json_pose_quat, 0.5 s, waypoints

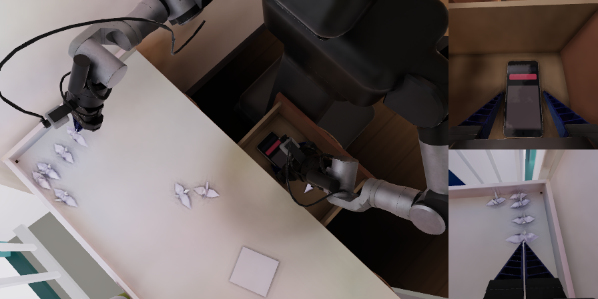R 524 -365 91, 58 -4 -81, -7 -100 1, 5. L 140 72 -119, 1 -64 -77, -100 0 -1, 89. Camera 469 136 1250, -15 -15 -98, -70 72 0
{"right": {"position": [0.524, -0.365, 0.091], "rotation": [0.013, 0.952, -0.030, 0.305], "gripper": 0.005}, "left": {"position": [0.140, 0.072, -0.119], "rotation": [0.238, 0.666, -0.664, 0.244], "gripper": 0.089}}

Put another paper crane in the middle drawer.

{"right": {"position": [0.483, -0.310, 0.087], "rotation": [-0.010, 0.955, 0.047, 0.292], "gripper": 0.003}, "left": {"position": [0.140, 0.074, -0.113], "rotation": [0.243, 0.665, -0.662, 0.247], "gripper": 0.091}}
